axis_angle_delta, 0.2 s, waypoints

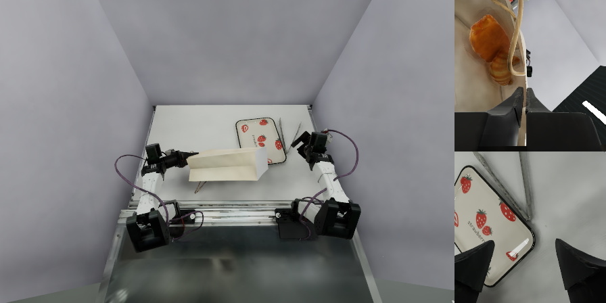R 313 -353 157, 72 -23 -66, -57 -74 -36, 87. L 243 188 232, 50 -80 -32, 72 19 67, 3. Camera -172 46 972, 50 -1 -86, -1 -100 0

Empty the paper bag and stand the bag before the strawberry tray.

right position: 0.0 0.0 0.0
left position: 1.3 2.2 -0.9; rotation: -0.88 0.24 -0.41 14.1; gripper: 0.0
